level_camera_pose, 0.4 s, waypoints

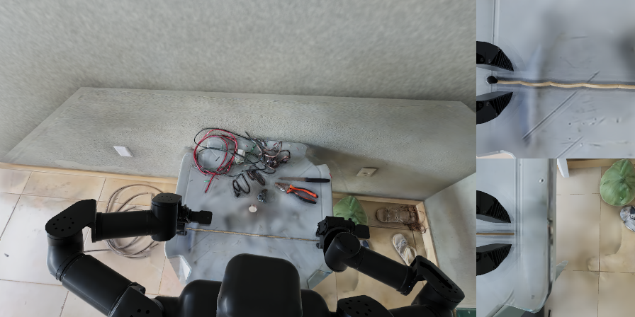R 356 1165 223, 0 100 0, -8 0 -100, 29. L -196 1165 272, 0 100 0, -9 0 -100, 29. Camera 1183, 2 89 45, 100 -2 0
R589791306500600500492500400029 L451791318500600500491500400029

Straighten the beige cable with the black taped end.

R589780306499600500492500400040 L451780318500600500491500400040
